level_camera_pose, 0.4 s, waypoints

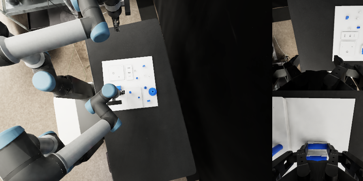R -143 1043 73, 0 100 0, -99 0 -11, 46. L -108 780 461, 0 100 0, 10 0 -100, 85. Camera 1081, 0 100 10, 100 0 0
R464761268500600500401500489046 L473695365500600500510500400085

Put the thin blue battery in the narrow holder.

R464761268500600500401500489059
